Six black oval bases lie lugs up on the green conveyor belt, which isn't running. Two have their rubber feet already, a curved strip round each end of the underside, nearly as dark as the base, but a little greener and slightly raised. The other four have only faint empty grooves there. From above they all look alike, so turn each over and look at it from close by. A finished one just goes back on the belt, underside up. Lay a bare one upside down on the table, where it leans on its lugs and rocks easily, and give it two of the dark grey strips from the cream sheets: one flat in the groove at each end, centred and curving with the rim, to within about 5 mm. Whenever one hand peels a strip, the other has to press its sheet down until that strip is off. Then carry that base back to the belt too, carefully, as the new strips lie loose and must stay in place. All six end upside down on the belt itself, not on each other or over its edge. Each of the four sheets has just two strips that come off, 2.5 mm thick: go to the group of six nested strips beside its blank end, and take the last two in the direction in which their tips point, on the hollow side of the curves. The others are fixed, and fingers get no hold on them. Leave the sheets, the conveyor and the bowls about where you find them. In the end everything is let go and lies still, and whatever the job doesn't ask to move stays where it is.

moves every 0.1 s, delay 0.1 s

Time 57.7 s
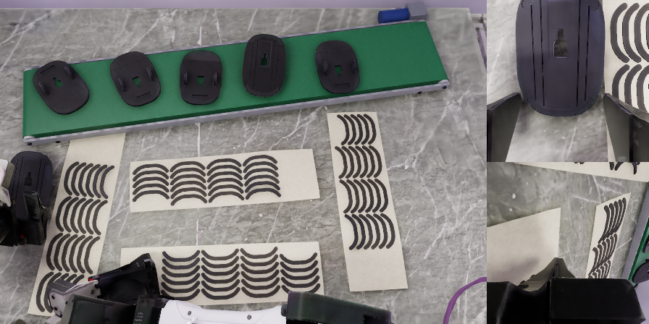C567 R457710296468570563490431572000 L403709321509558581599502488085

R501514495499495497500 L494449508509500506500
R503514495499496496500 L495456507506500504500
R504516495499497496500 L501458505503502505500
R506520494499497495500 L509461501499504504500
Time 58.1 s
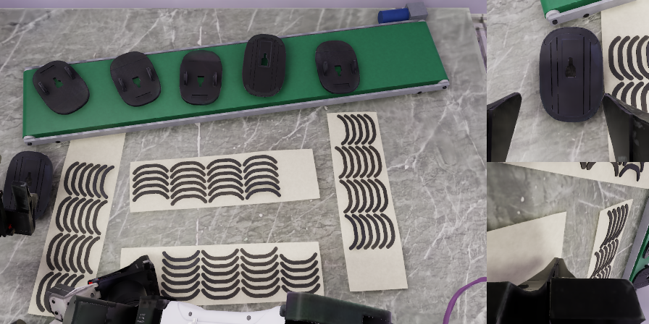C567 R456711296466570562488431572000 L401696323506550587599509488085

R507523494499497494500 L520464500495509507500
R508526494499497493500 L528467499492513510500
R508525495499497493500 L535482496487516512500
R508525496499497493500 L537493492484517514500
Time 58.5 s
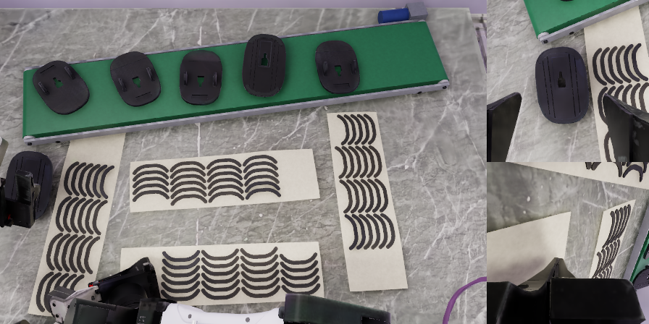C567 R457712295466571562487431572000 L408686325512552584596514477085

R508523496499497494500 L536499491483517515500
R507520496499498495500 L535502491483516516500
R506519496499498495500 L533502492484516517460
R506518497499498495500 L532501493485516517460
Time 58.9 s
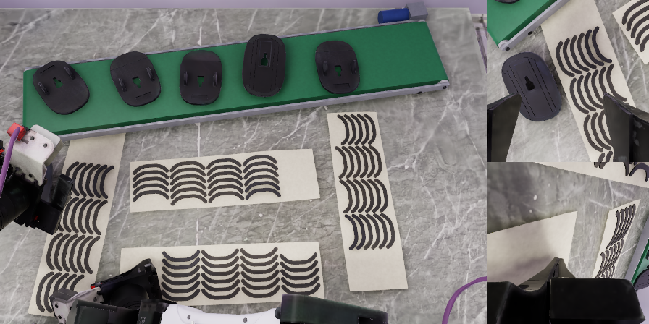C567 R457713295467571562486432572000 L423686322523567571586520454080

R506518497499498495500 L531500494486516517460
R505517497499498495500 L531500495486516517466
R504511498500498497500 L532501496487516517472
R504511498499499497500 L532501496487516516485
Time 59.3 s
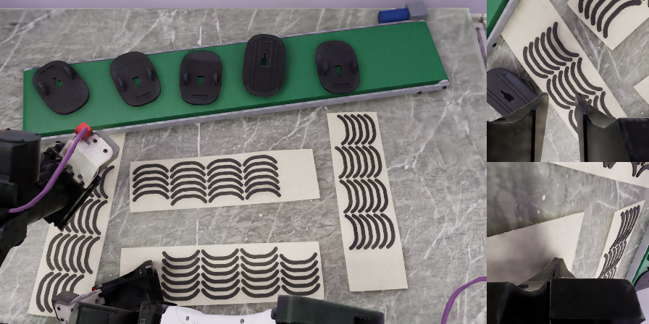C567 R458715294468572562484432571000 L436688320525580554571523433022

R504510498 L532502496487517516500
R504510499498500498500 L533502497488517516500
R504510499498500498500 L534503496488518516500
R504510499498500498500 L534504496487518515500
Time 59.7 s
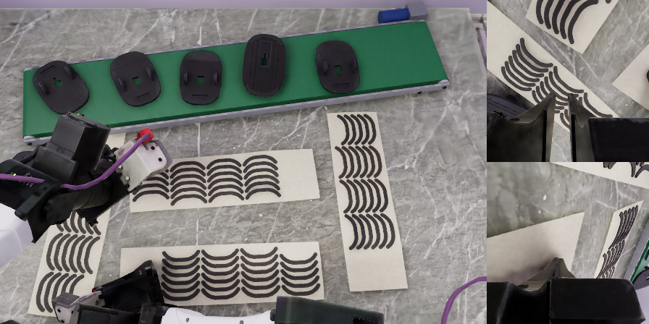C567 R458715294468571563483431570000 L448691318522590537553521418014

R504509499498500498500 L534505495487518515500
R504509499498500498500 L534506495487519515500
R504510499497500498500 L534508494487520515500
R504509499497500498500 L534510493486520515500
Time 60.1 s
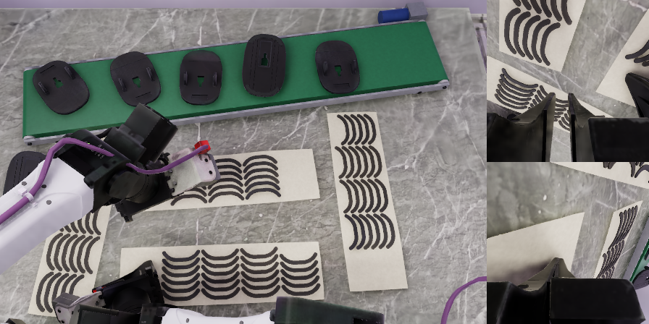C567 R458715294468571563483430570000 L461694317515597520533514407014

R504509499497500498500 L532512491487519515500
R504509499497500498500 L529514489487519514500
R504509499497500498500 L521513480490516512500
R504509499497500498500 L514511475492513510500
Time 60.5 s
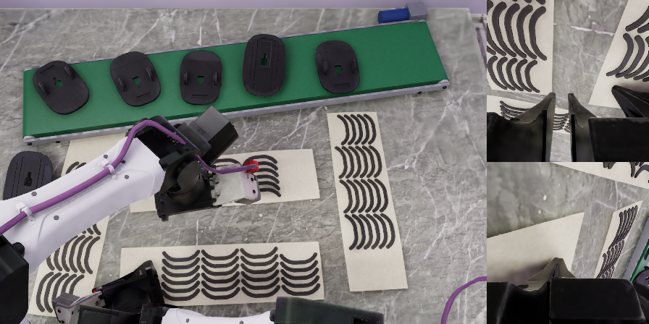C567 R458715294468571563483430570000 L473700315505600505513504401014

R504509499497500498500 L505506469495508507500
R504509499497500498500 L501503470497505505500
R504509499497500498500 L495503472498502504500
R504509499497500498500 L494500475499499503500
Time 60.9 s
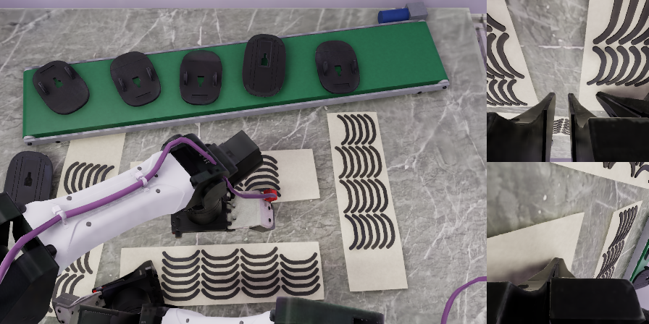C567 R458715294468571563483430570000 L477704308499600499503499400014

R504509499497500498500 L496495480
R504509499497500498500 L499492484
R504510499497500498500 L499492486
R504509499497500498500 L499493487
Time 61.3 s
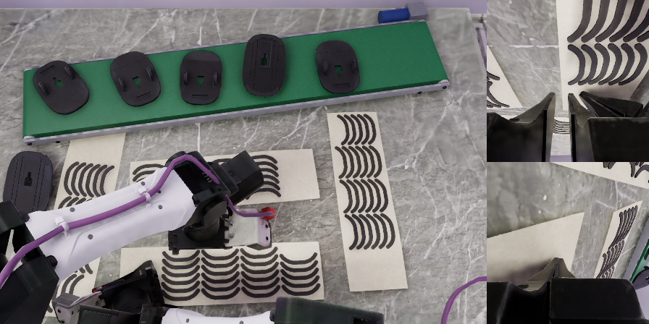C567 R458715294468571563483430570000 L475706302497600498503498400014

R504509499497500498500 L499494488
R504509499497500498500 L499494488
R504509499497500498500 L498494490
R504509499497500498500 L498493491
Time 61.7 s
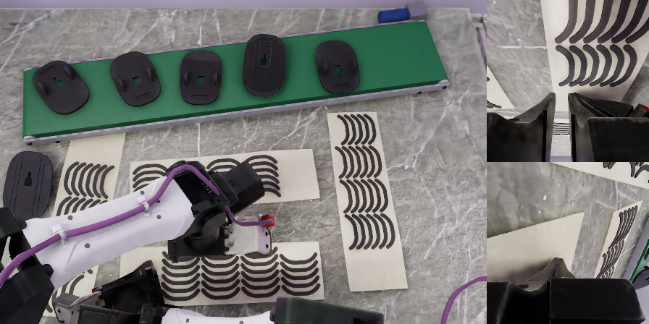C567 R458715294468571563483430570000 L475706299497600498503498400014

R504509499497500498500 L498493494
R504509499497500498500 L499492495
R504509499497500498500 L499492496
R504509499497500498500 L498492496
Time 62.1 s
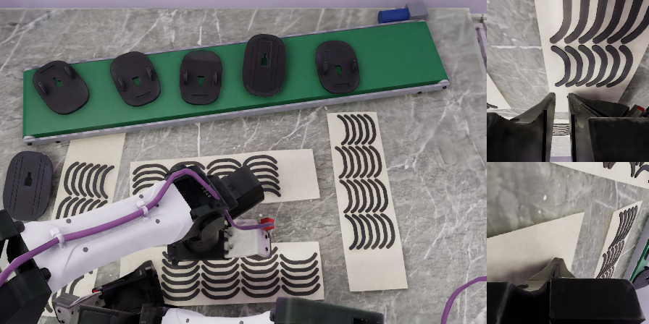C567 R458715294468571563483430570000 L475707298497600498503498400014

R504509499497500498500 L498492496
R504509499497500498500 L498492496
R504510499497500498500 L498493497
R504509499497500498500 L497496498
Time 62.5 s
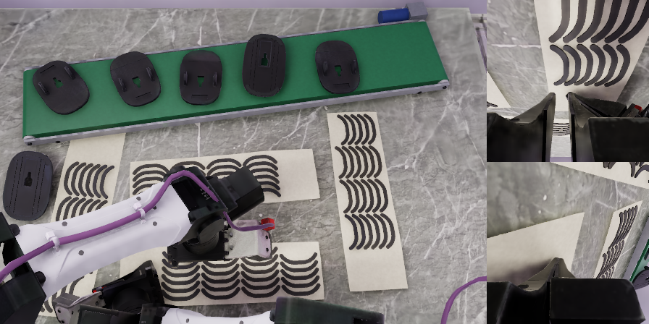C567 R458715294468571563483430570000 L476706298498600499504499400014

R504509499497500498500 L496499498
R504509499497500498500 L497501499
R504509499497500498500 L497501499
R504509499497500498500
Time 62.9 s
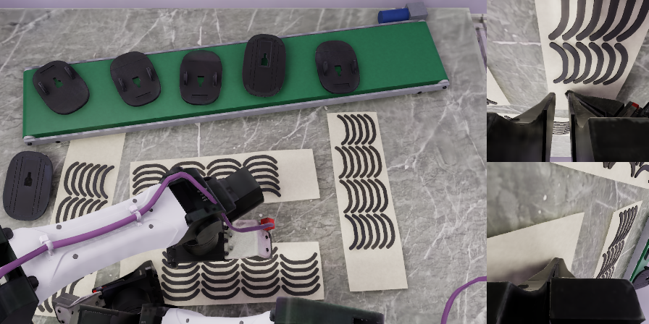C567 R458715294468571563483430570000 L476705297499600500505500400014

R504509499497500498500
R504510499497500498500
R504509499497500498500
R504509499497500498500
R504510499497500498500 L502502501500501500500
R504509499497500498500 L503504501500501499500
R504509499497500498500 L505509503501502498500
R504509499497500498500 L507514504501502498500
R504509499497500498500 L507512504501502498500
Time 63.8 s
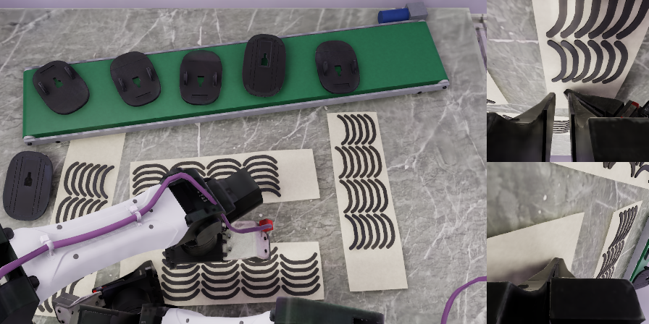C567 R458715294468571563483430570000 L475705297498600499505499400014

R504510499497500498500 L508513505502502498500
R504509499497500498500 L507515504501502498500
R504509499497500498500 L506517504
R504510499497500498500 L506517504
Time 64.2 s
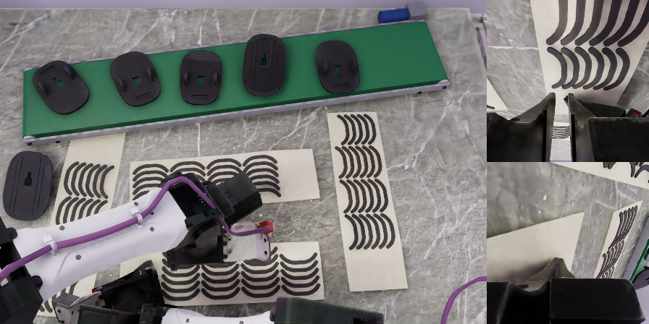C567 R458715294468571563483430570000 L475707297499600500504500400014

R504509499497500498500 L506517504
R504509499497500498500 L505516504
R504509499497500498500 L505514504
R504509499497500498500 L505513504
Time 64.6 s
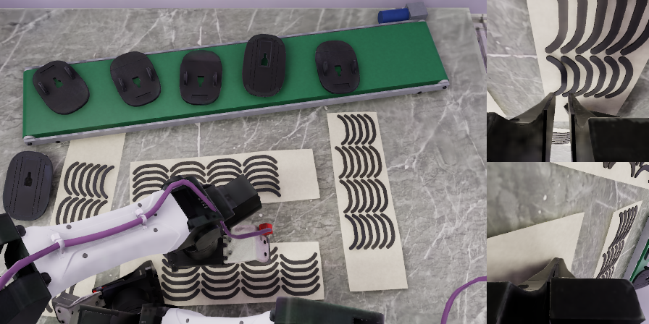C567 R458715294468571563483430570000 L476710297500600500504500400014

R504509499497500498500 L505511504
R504509499497500498500 L504510503
R504509499497500498500 L504508503
R504509499497500498500 L503508503
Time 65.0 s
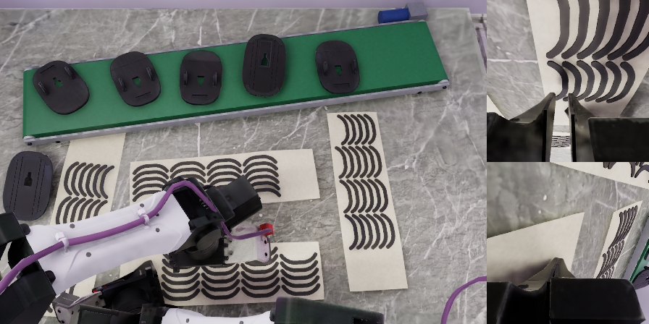C567 R458715294468571563483430570000 L476711297500600501504501400014

R504509499497500498500 L503508502
R504509499497500498500 L503508502
R504509499497500498500 L502507502
R504509499497500498500 L502504502
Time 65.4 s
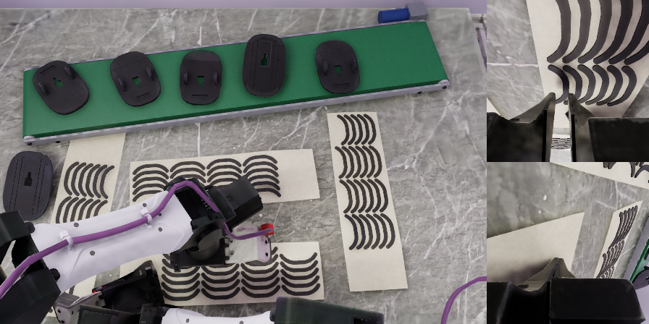C567 R458715294468571563483430570000 L476713297500600501504501400014

R504509499497500498500 L501501501
R504509499497500498500
R504510499497500498500
R504509499497500498500
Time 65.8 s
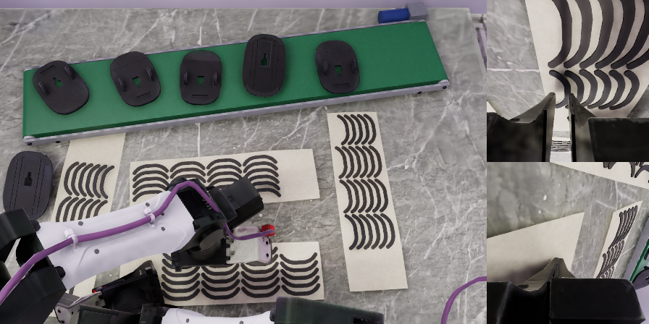C567 R458715294468571563483430570000 L477713298500600501503501400014

R504509499497500498500
R504509499497500498500 L501500500
R504509499497500498500 L502500499
R504509499497500498500 L503502499499500499500
R504509499497500498500 L503504498
R504509499497500498500 L502507498498500500500
R504510499497500498500 L500509497497500501500
R504509499497500498500 L500508496497500502500
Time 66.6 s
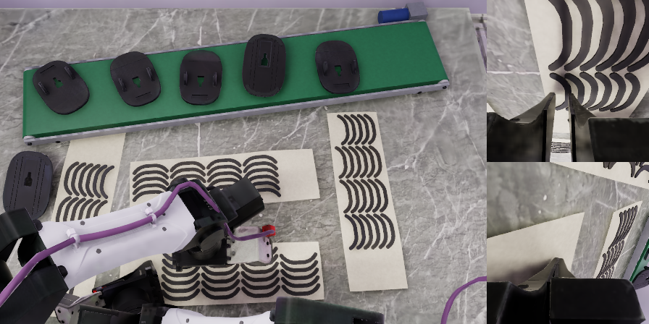C567 R458715294468571563483430570000 L477714298500600501502501400014

R504509499497500498500 L500507496497500501500
R504509499497500498500 L500505496497500501500
R504509499497500498500 L500505496497500501500
R504510499497500498500 L500505496497500501500
R504510499497500498500 L500505496497500501500
R504509499497500498500 L500505496497500501500
R504509499497500498500 L500505496497500501500
R504509499497500498500 L499505496497500501500
R504509499497500498500 L499505496497500501500
R504509499497500498500 L500503497
R504510499497500498500 L500500497498500500500
R504509499497500498500 L501494498500500499500
R504509499497500498500 L501488499501500498500
R504509499497500498500 L501483499502500497500
R504509499497500498500 L502478500503500496500
R504509499497500498500 L503479500503500496500
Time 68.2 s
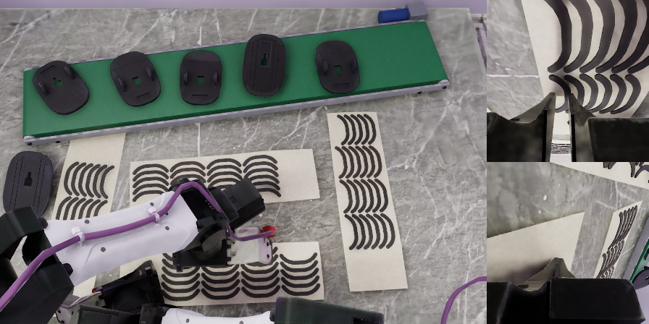C567 R458715294468571563483430570000 L477715298500600500502500400014

R504509499497500498500 L503480501503500496500
R504510499497500498500 L503486501502500497500
R504510499497500498500 L502491501
R504509499497500498500 L503494502501500499500
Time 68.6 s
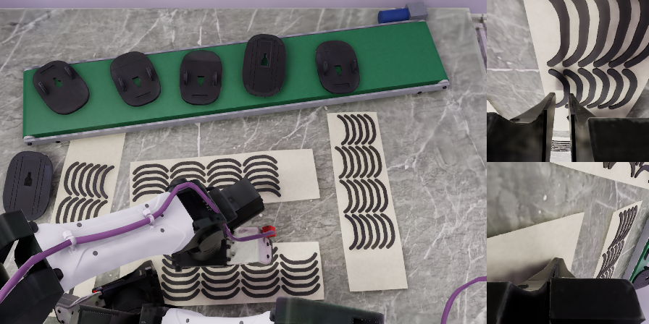C567 R458715294468571563483430570000 L477713298501600501502501400014

R504509499497500498500 L502497502
R504509499497500498500 L502499501
R504509499497500498500 L502500501500500500500
R504509499497500498500 L502501501
R504510499497500498500
R504509499497500498500 L502499501
R504509499497500498500 L503497502
R504509499497500498500 L503497502
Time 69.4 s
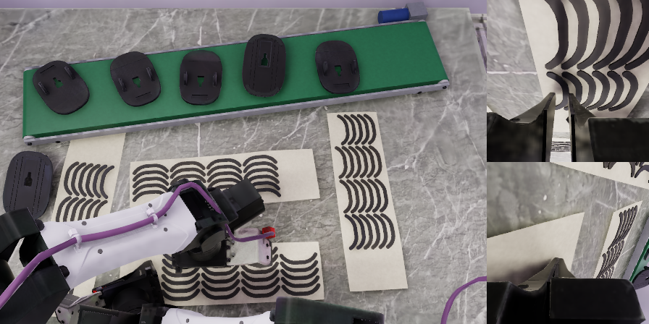C567 R458715294468571563483430570000 L477714297499600500502500400014

R504510499497500498500 L503497502
R504509499497500498500 L503497502
R504509499497500498500 L503497502
R504509499497500498500 L503497502
R504509499497500498500 L503497502
R504509499497500498500 L503497502
R504509499497500498500 L503497502
R504510499497500498500 L503497502
R504509499497500498500 L503497501
R504509499497500498500 L502497501
R504509499497500498500 L501498501
R504509499497500498500
R504509499497500498500
R504509499497500498500
R504509499497500498500
R504509499497500498500 L500500500500499501500
R504509499497500498500 L499502500
R504509499497500498500 L498505499499499502500
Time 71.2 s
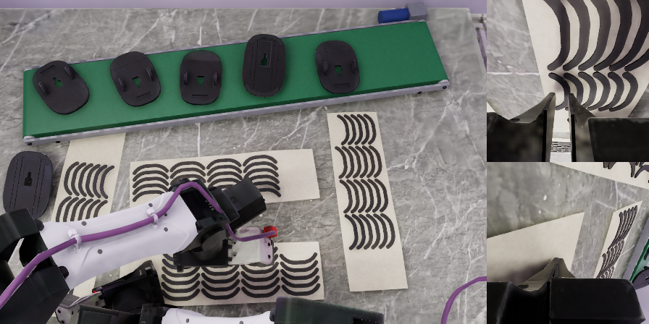C567 R458715294468571563483430570000 L478714298500600501502501400014

R504509499497500498500 L496508498498499503500
R504509499497500498500 L496508498498499503500
R504509499497500498500 L495510497498499504500
R504509499497500498500 L495511497497499504500
R504509499497500498500 L495511497497499504500
R504509499497500498500 L495511497498499504500
R504509499497500498500 L496509497498499504500
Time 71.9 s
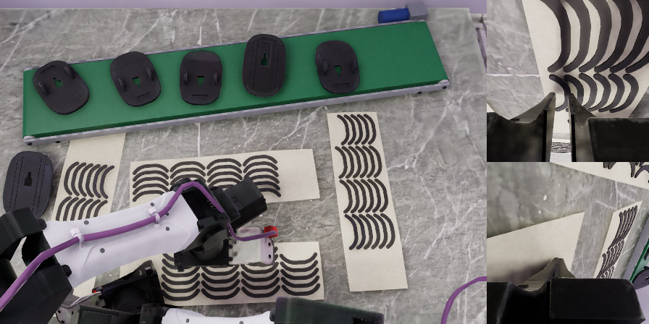C567 R458715294468571563483430570000 L478714298500600500502500400014

R504509499497500498500 L496508497498499503500
R504510499497500498500 L496508498498499503500
R504509499497500498500 L496508498498499503500
R504509499497500498500 L496507498498499503500
R504509499497500498500 L497505498
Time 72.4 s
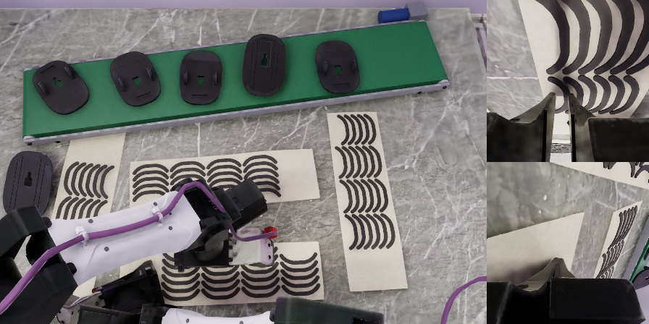C567 R458715294468571563483430570000 L477715298498600499502499400014

R504509499497500498500 L497504499
R504509499497500498500 L497503499
R504509499497500498500 L497503499
R504509499497500498500 L497503499
R504509499497500498500 L497503499
R504509499497500498500 L497503499500499501495
R504509499497500498500 L498503499500499501495
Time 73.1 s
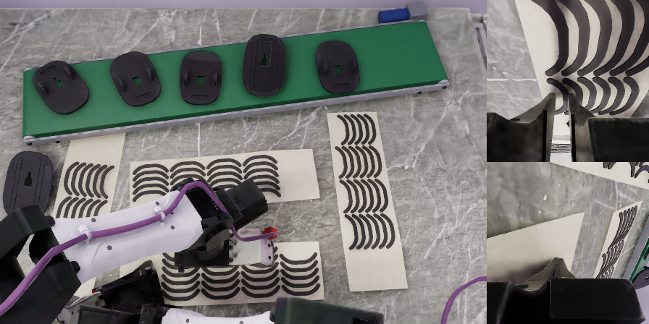C567 R458715294468571563483430570000 L477716297498600499502499400014

R504509499497500498500 L498503499500499501487
R504509499497500498500 L498503499500500501490
R504510499497500498500 L498503501501500501495
R504509499497500498500 L498503501
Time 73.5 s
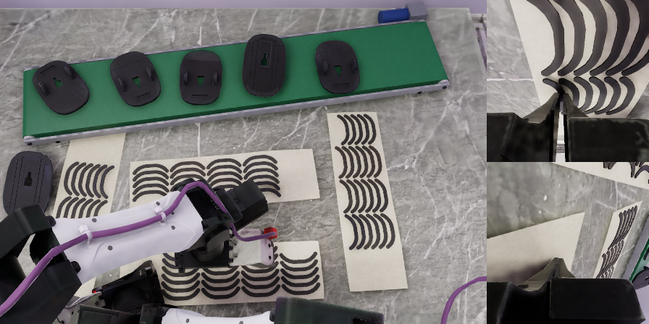C567 R458715294468571563483430569000 L477716297498600498503498400005

R504509499497500498500 L498503501
R504509499497500498500 L498503501
R504509499497500498500 L498503501
R504509499497500498500 L498503501
R504509499497500498500 L498503501
R504509499497500498500 L498503501
R504510499497500498500 L498503501
R504509499497500498500 L498503501
R504509499497500498500 L498503501
R504510499497500498500 L498503501
R504509499497500498500 L498501501
R504509499497500498500 L499499502501501500496
R504509499497500498500 L501494503503501498496
R504509499497500498500 L502489504504501496496
R504509499497500498500 L504483505505500494496
R504509499497500498500 L506477506507500492496
R504509499497500498500 L508469509509500489496
R504509499497500498500 L510462511510501487496
R504509499497500498500 L511461521510501487496
R504509499497500498500 L509465527508500489496
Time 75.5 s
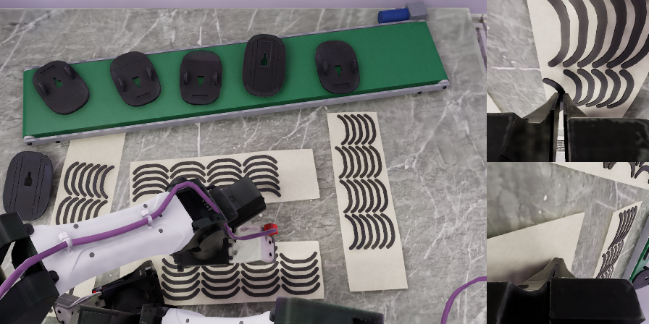C567 R458715294468571563483430569000 L479711298504600503503503400005

R504509499497500498500 L507471538506501493496
R504509499497500498500 L505473545504502495496
R504509499497500498500 L503480533503503497496
R504509499497500498500 L493481525501504499496
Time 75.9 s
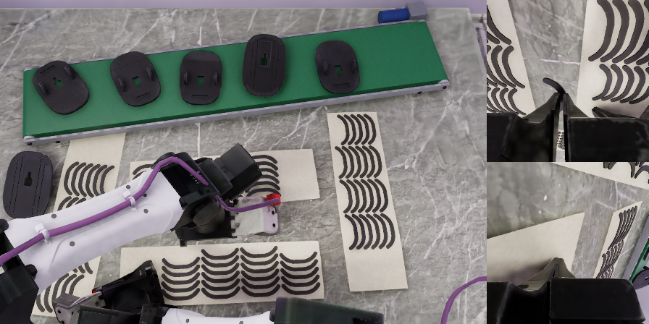C567 R458715294468571563483430569000 L481703310511599509506508401004

R504509499497500498500 L485477519501505501496
R504509499497500498500 L470464515502506501496
R504509499497500498500 L457457511504506501496
R504509499497500498500 L447461501505506501496
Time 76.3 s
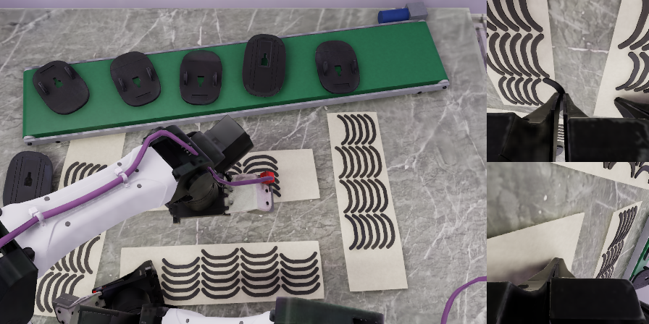C567 R458715294468571563483430569000 L477700316509599509505509401004

R504509499497500498500 L447462495506507501496
R504509499497500498500 L448470491506507501496
R504509499497500498500 L461481493504507502496
R504509499497500498500 L461488493504507503496
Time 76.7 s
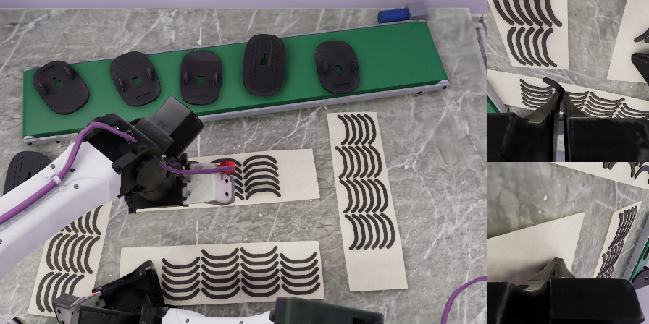C567 R458715294468571563483430569000 L462691317509599514504513401004

R504509499497500498500 L459490494504507503496
R504509499497500498500 L452490493505506502496
R504509499497500498500 L461488495505505501496
R504509499497500498500 L462490495506506501496
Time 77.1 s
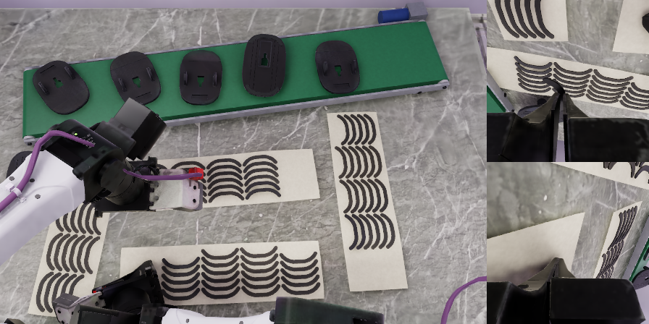C567 R458715294468571563483430569000 L449690316506599515501515401004

R504509499497500498500 L461494495506507502496
R504509499497500498500 L455499494505507502496
R504509499497500498500 L464496498506507501496
R504509499497500498500 L467497500507508501496
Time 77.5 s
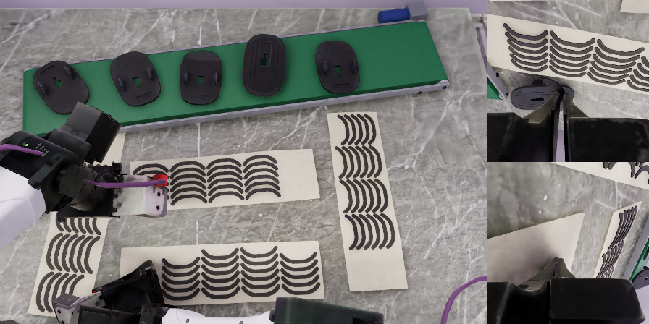C567 R458715294468571563483430569000 L436690315504598517500517401004

R504509499497500498500 L467501500507509501496
R504509499497500498500 L460505498507508501496
R504509499497500498500 L468502500507507500496
R504509499497500498500 L473505502508509500496
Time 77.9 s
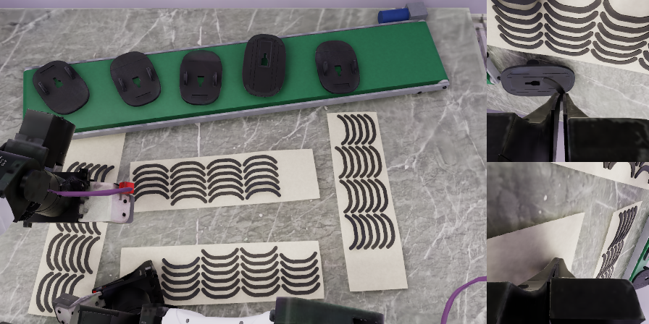C567 R458715294468571563483430569000 L423692314501598520499520402004

R504509499497500498500 L475510503508510499496
R504509499497500498500 L469516501508509499496
R504509499497500498500 L476511503508508499496
R504509499497500498500 L483512506508509499496
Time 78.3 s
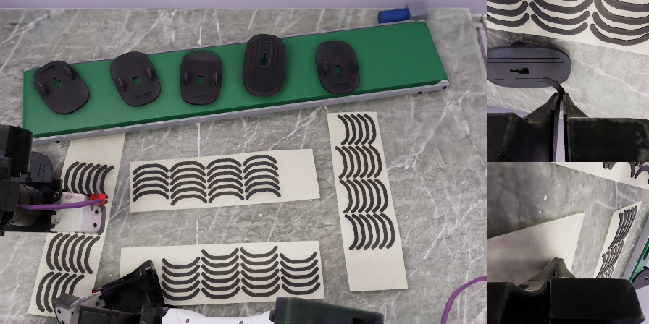C567 R458715294468571563483430569000 L411697312500598521497521402004

R504509499497500498500 L489513509509510499496
R504509499497500498500 L489516507508508499496
R504509499497500498500 L489514506507507499496
R504509499497500498500 L496511509507507499496
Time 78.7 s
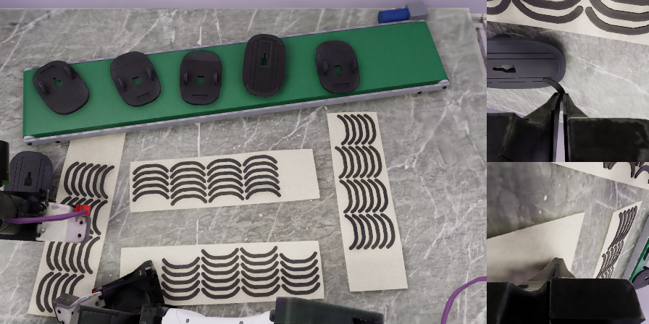C567 R458715294468571563483430569000 L405703312500597524494524403004

R504509499497500498500 L500510509507506499496
R504509499497500498500 L503511507505505498496
R504509499497500498500 L503509506505504498496
R504509499497500498500 L503508506504504498496
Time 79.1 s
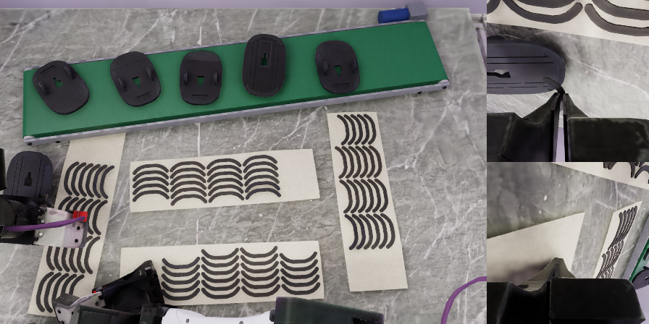C567 R458715294468571563483430569000 L404707313500597526491526404004

R504509499497500498500 L503505505504504498496
R504509499497500498500 L504506504504503498496
R504509499497500498500 L504506503504503497496
R504509499497500498500 L504506502503503497496
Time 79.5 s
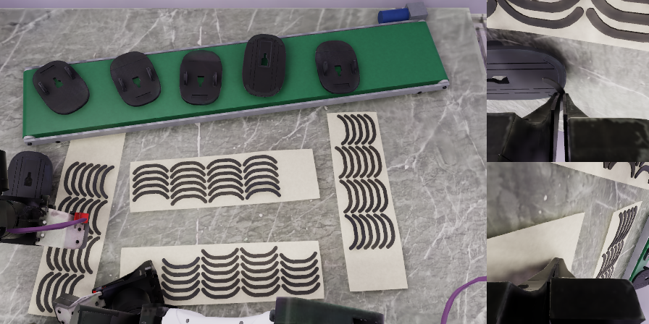C567 R458715294468571563483430569000 L403710313500596527490527404004

R504509499497500498500 L504503503503503497496
R504509499497500498500 L504500503503503498496
R504509499497500498500 L505499503503503498496
R504510499497500498500 L505499502503503498496
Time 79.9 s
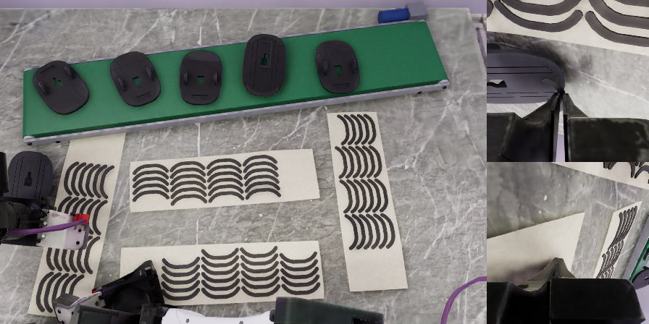C567 R458715294468571563483430569000 L403711314500596528490527404004

R504509499497500498500 L505500501502502498496
R504509499497500498500 L504499501502502498496
R504509499497500498500 L503498502502501498496
R504509499497500498500 L502497502
